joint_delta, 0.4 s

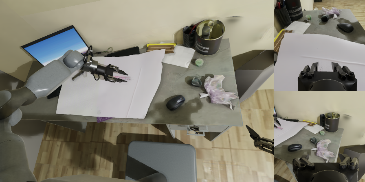R joints 43 -54 -66 125 55 -33 -51, 300 -436 235, 74 33 -58, 41 -91 -1, 89. L joints -23 -49 79 -62 -55 -5 59, 563 114 61, -1 -75 -66, -100 1 0, 42. Camera 157 -201 850, 37 27 -89, 9 -96 -26

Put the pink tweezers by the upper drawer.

L521459481645509421608499
